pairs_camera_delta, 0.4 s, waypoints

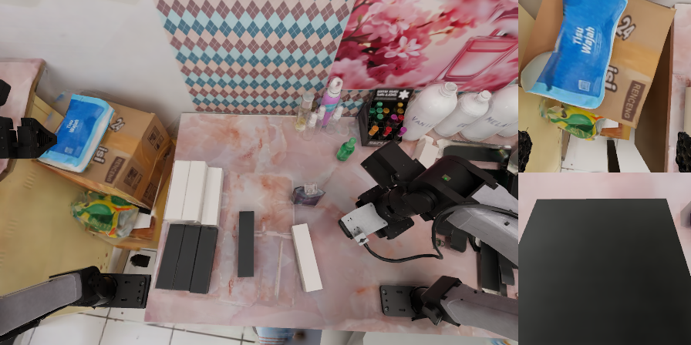R 251 109 596, -8 39 92, -49 -82 31, 40. L -442 -63 486, 1 -11 99, 100 0 -1, 94. Camera 725, -1 -36 -93

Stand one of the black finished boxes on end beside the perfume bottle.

R: position x=-22 y=-32 z=-17 rotation rx=-9.8 ry=-21.4 rz=+23.0 grip=-2 | L: position x=+0 y=+0 z=+0
